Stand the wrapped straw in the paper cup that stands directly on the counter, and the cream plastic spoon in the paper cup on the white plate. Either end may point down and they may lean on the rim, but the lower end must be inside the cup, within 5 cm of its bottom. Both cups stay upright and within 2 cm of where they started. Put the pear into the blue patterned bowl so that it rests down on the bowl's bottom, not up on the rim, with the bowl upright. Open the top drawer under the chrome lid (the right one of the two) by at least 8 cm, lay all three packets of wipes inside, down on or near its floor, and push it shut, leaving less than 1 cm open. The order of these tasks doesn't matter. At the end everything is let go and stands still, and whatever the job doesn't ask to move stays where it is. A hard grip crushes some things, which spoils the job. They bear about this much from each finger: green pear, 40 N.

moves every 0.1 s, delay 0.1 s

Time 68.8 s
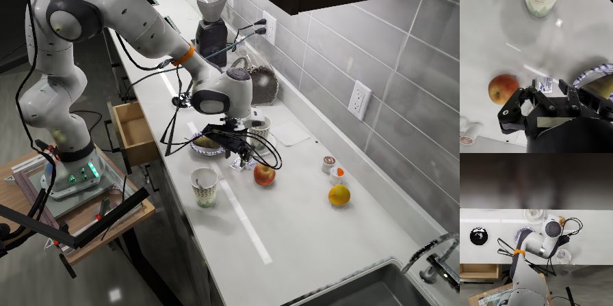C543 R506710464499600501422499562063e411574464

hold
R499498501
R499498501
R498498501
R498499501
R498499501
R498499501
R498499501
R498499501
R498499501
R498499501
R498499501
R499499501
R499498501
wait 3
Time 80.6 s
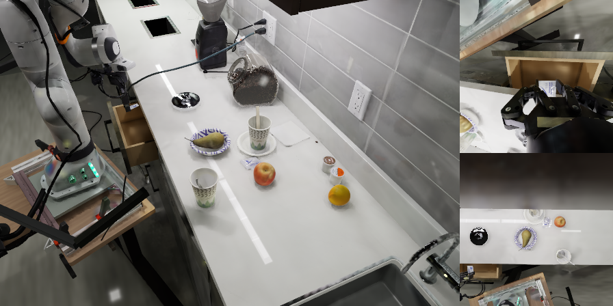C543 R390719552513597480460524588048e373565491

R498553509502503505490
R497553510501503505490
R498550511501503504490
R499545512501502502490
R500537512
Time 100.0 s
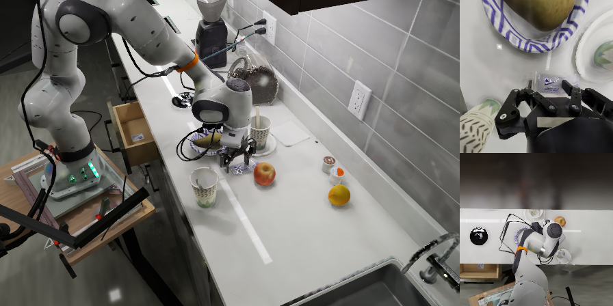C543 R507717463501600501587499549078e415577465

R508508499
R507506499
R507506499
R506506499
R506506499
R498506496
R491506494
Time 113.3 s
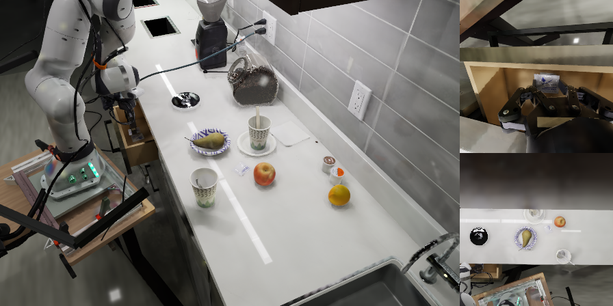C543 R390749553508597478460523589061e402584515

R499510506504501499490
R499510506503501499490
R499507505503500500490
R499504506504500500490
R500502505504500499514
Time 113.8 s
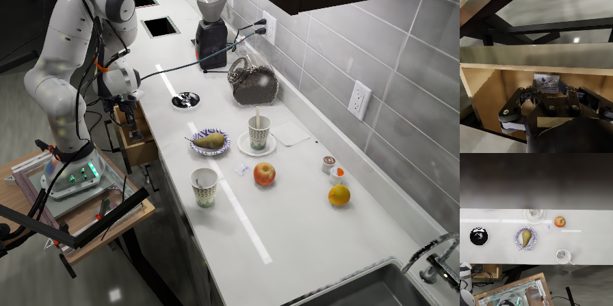C543 R390752553508597478460523589061e403587518

R500501505504501499510
R499500505504501499510
R499500505504501499500
R499499503
hold
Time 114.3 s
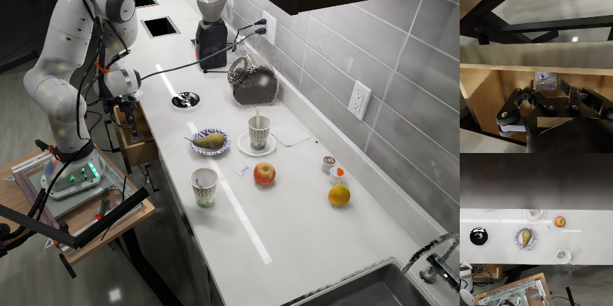C543 R390753554508598480461521589070e403587518

hold
R501498499
R501498499
R501498498
R501498499
R500497499
R500497499
R500498498
R500498498
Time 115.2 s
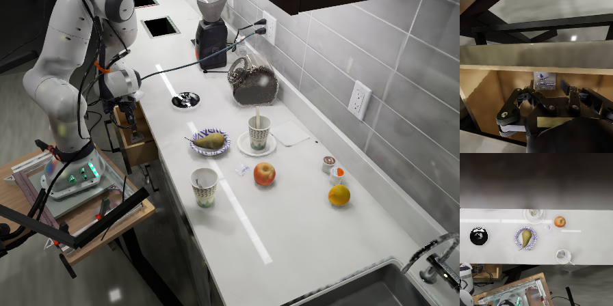C543 R390753555509598481461520590070e402587519

hold
hold
hold
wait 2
R499478500
R498456500
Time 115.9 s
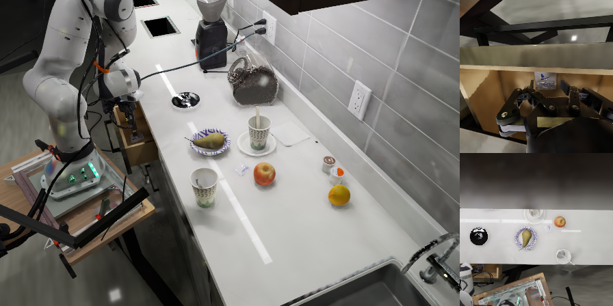C543 R390752554509598481461521590070e401585517

R498435499
R502422495
R506417490498498498500
R508417486497497497500
R511419483497497496500
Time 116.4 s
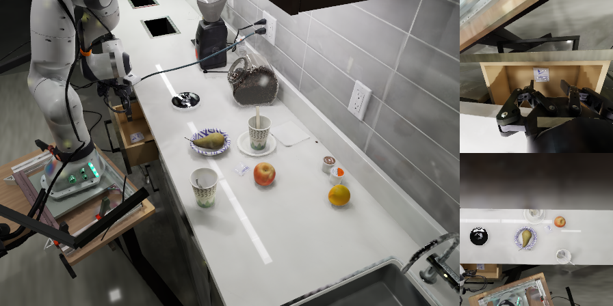C543 R387731558505598483463517591070e389572502

R513421482497497496500
R526431474499504496506
R537440467501510496506
R540459463502514498500
R539473463502514499500
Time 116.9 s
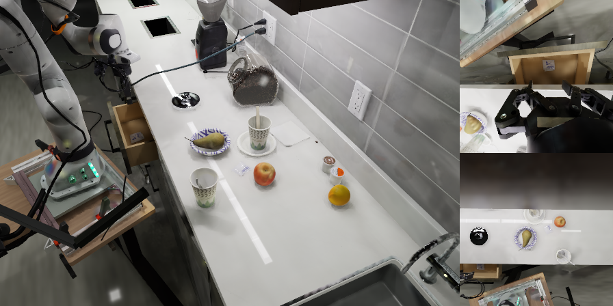C543 R396706552507598483471519594077e359562482

R534484465502514501500
R532490467502514502500
R532492468502514503500
R533492470502514503500
R533492471502515503500
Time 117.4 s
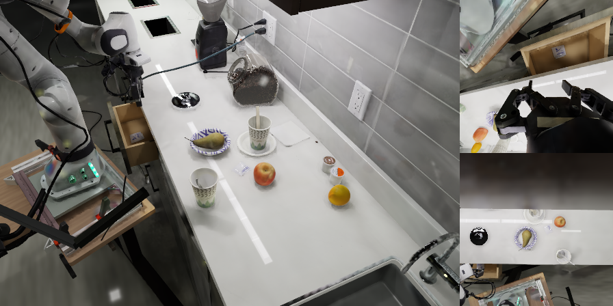C543 R411700539507599485491515598077e349563473

R533492472502515503500
R533492472502514503500
R534492472503514503500
R534492471503514503500
R535492471502514503500
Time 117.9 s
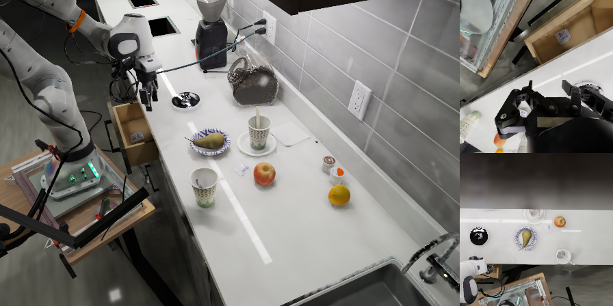C543 R425697528504599488513511599077e349563473

R536492471502514502500
R537492472502514502500
R540491474502514502500
R542491474502514502500
R543492475502514502500
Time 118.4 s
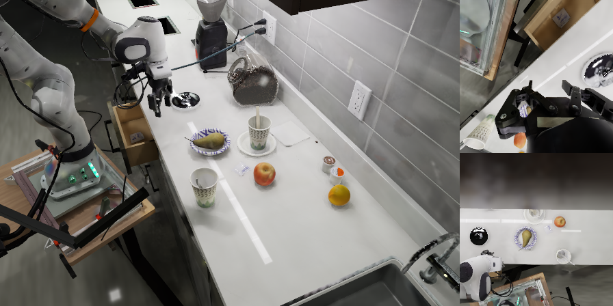C543 R438694516503600492534507594077e350563473

R543494475502514503500
R543496476503514503500
R543497476503515503500
R544498476502515503500
R545499475502516503500
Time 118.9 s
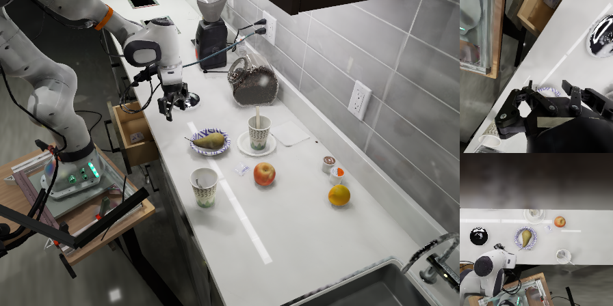C543 R452690504503600496551502586077e356562474

R546500475502516503500
R547502475503516503500
R547504474502512503500
R548506474501508503500
R548508474500505503500
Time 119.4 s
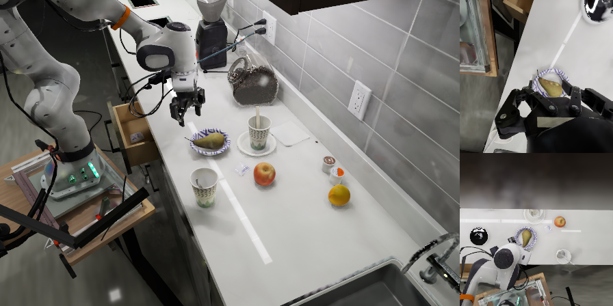C543 R467688494503600500567499574077e365561474

R549510474500503503500
R549512474500501503500
R550514473500499503500
R550516472500498503500
R550517472500497503500
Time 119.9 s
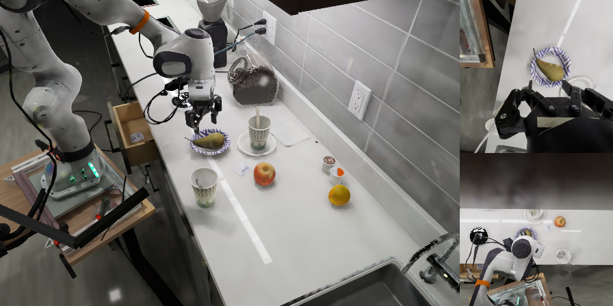C543 R481689483503600499571499570077e378562473

R550518472500497503500
R549520472501497503500
R549521471501497503500
R549522471500497503500
R546527473500497503500
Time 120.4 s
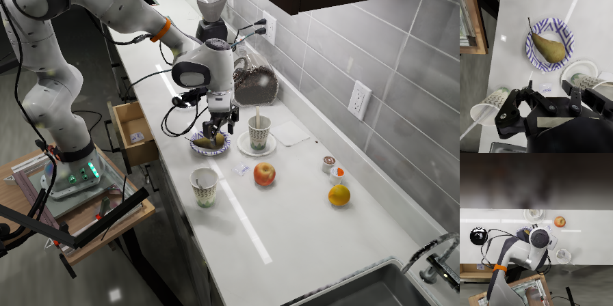C543 R496692472503600500571498571077e392565470

R541531477500497504500
R535533481500497504500
R530532485500497503500
R523525490500497503500
R517524493500498502500
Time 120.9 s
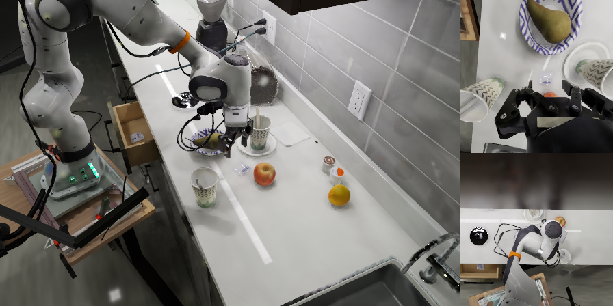C543 R507699464501600500571499571077e405571468

R513523495500498502500
R511523496500497502500
R509522497500497502500
R509521497500497502500
R509520497500497502500
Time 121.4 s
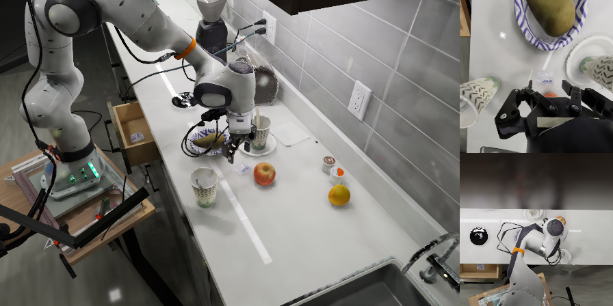C543 R509704463501600500571500571077e409573467

R509520497
R508520497
R508517497
R507514497
R507512498
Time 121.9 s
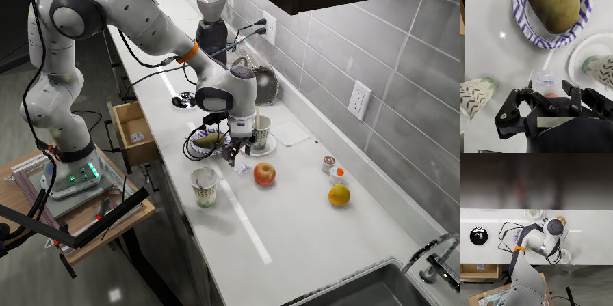C543 R509707463501600500571500571077e412575467

R506511498
R506511498
R506511498
R505510498
R504507499
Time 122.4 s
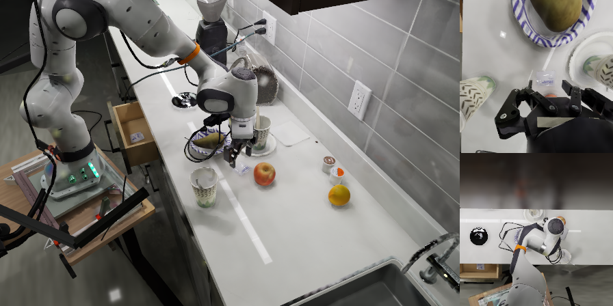C543 R510709463500600499570500572077e413576467

R502504499
hold
R499498501
R498497502
R497497502
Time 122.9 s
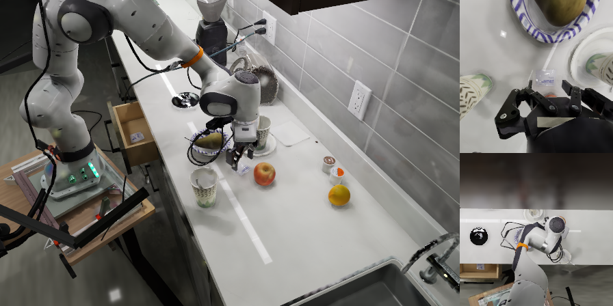C543 R512711462500600499569501572077e415577466

R496497502
R496498501
R496498501
R497497500
R497497500
R498497500
R498498500
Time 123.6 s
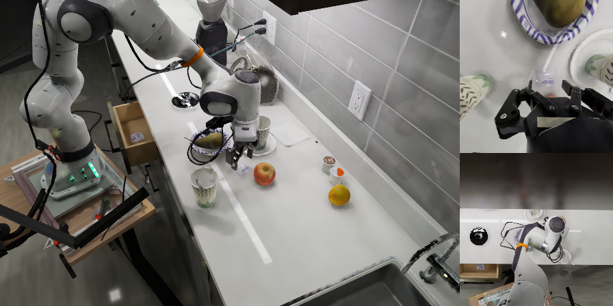C543 R512711462499600500569501573077e415577466

hold
hold
R498501501
R498501501
R498501500
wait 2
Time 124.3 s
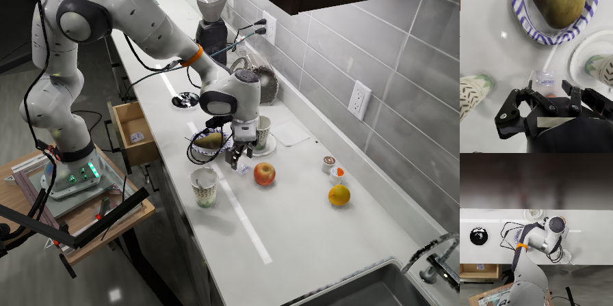C543 R511710462499600500569501573077e415577466

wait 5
R500507502
R500513503500499499500
R500513503
R503516503
R505516502
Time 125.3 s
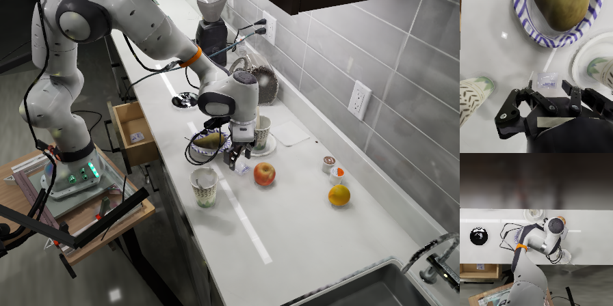C543 R509712463498600500569501573077e415577466

R506515501
R507516501
R507516501
R507516501
R507515501
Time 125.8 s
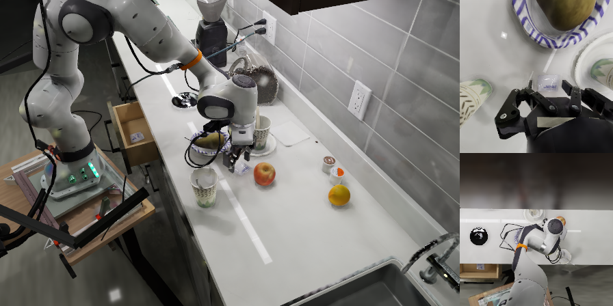C543 R509715463499600500569501573077e416578466

R507514501
R507512501
R507510500
R507509500
R507508500
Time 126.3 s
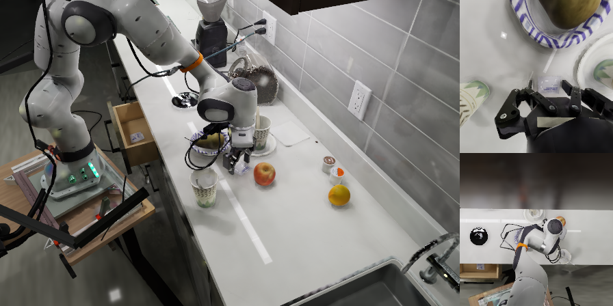C543 R509717463499600500569501573077e417579466

R507508500
R507508500500499499473
R506507500500499499473
R505505500500499499477
R503506500500500500487
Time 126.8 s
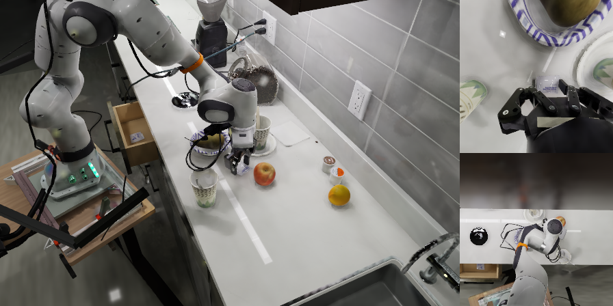C543 R510717463500600500568500573060e418579466

R501504500500500500494
R501504500500500500494
R501504500500500500494
R501504500
R501504500
R501504500
R501504500
R501504500
R501504500
R501504500
R501504500
R501504500
R501504500
R501504500
R501504500
R495484504500499500460
R490463508500497500490
R479456516499494501490
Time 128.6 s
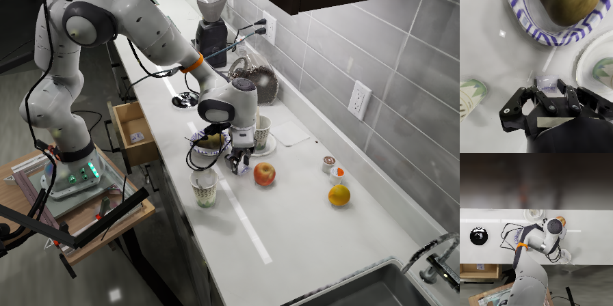C543 R511717463500600500568500573056e417578466

R467452522498491501490
R457455526498490502490
R450461527498489502490
R447465526498489503490
R447468525498489503490
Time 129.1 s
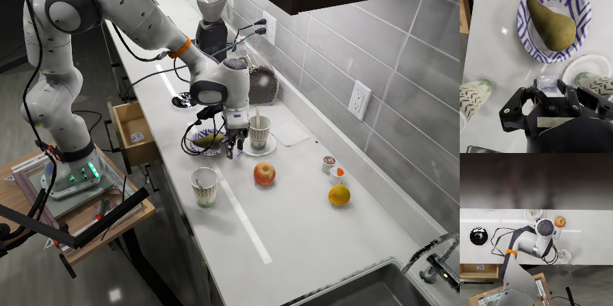C543 R504705472501600498561501580056e406572469

R447469524498488502490
R448470524497488502490
R447470524497488502490
R447472524497489502490
R447474524497489502490
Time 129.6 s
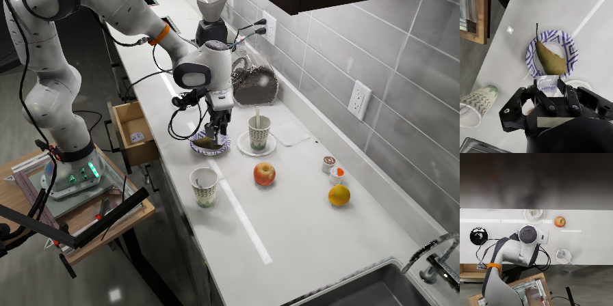C543 R490698483501600496549503587056e392565472

R447476523497488501490
R447480523497488501490
R447483523497488501490
R447485522497488501490
R448488522497489501490
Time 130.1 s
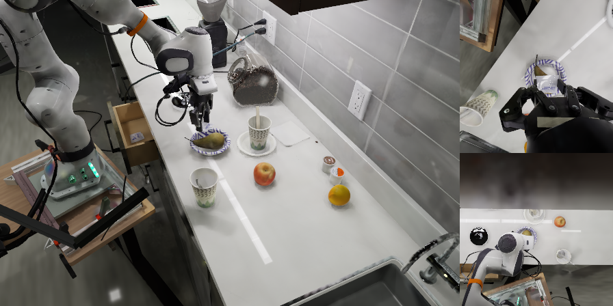C543 R475693494501600493536506593056e378562474

R448490522497489501490
R449492523497489502490
R449495523498490502490
R450497524498490502490
R450498524498491501490
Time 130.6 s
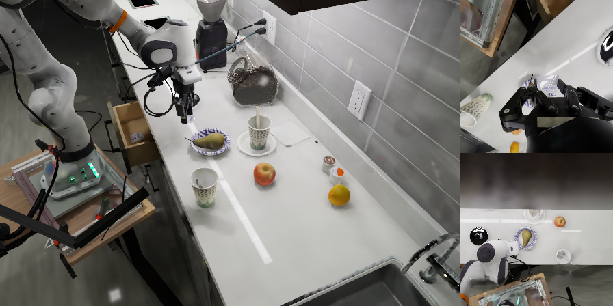C543 R460693505502599490521510597056e367561475

R450498524498491501490
R451498524498492501490
R451498524499492501490
R452499524499492501490
R453499523498493501490
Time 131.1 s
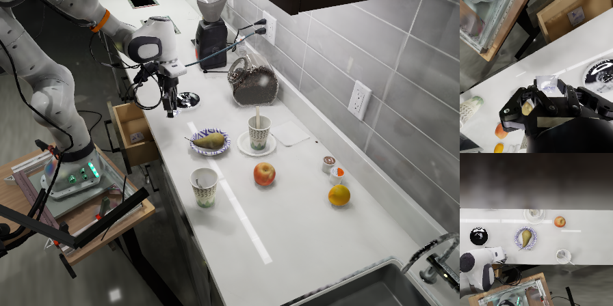C543 R444695516502599488506512599056e360562474

R453500523498493500490
R454500523498493500490
R454500523498493501490
R455500523498493501490
R455500522498492501490
